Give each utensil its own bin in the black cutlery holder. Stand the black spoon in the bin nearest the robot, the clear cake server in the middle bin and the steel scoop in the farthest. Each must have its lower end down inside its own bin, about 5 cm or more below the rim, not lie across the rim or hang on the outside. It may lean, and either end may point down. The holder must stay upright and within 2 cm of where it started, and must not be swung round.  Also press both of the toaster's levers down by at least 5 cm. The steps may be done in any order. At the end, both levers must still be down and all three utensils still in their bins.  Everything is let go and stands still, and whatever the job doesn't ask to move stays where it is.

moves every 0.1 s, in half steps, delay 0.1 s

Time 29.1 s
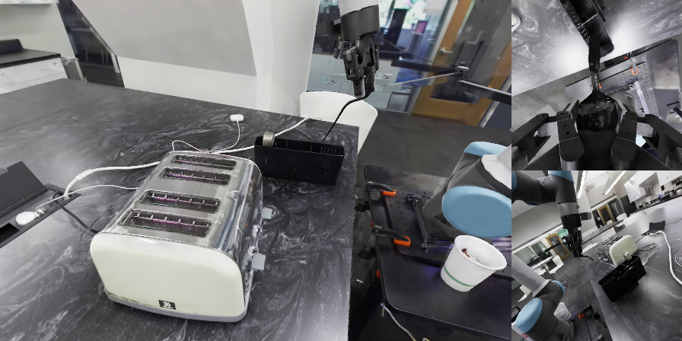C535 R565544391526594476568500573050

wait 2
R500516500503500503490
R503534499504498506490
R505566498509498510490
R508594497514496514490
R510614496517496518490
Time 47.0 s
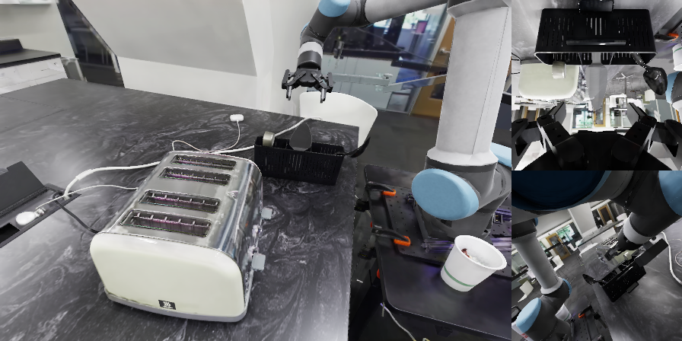C535 R537559420484549414598499481085

hold
hold
hold
hold
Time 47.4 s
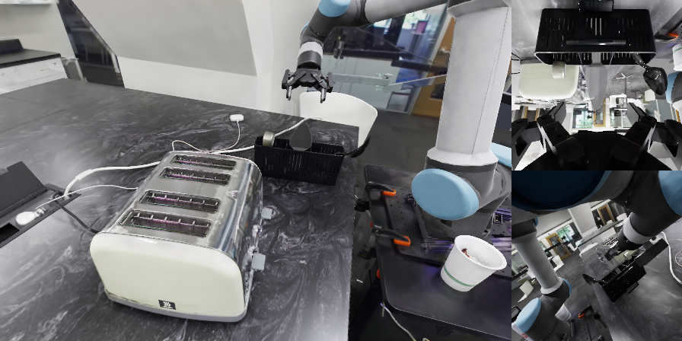C535 R537559420484549414598499481085

hold
hold
hold
hold
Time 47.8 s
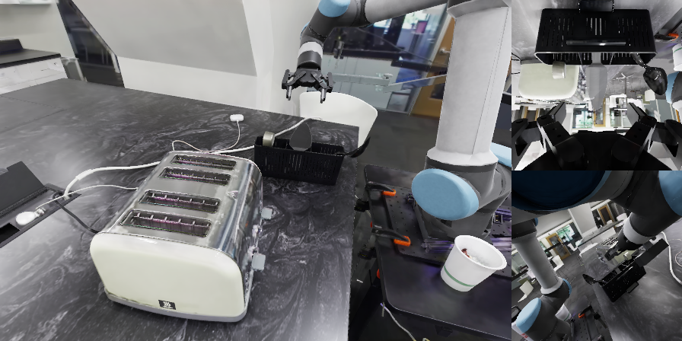C535 R537559420484549414598499481085

done
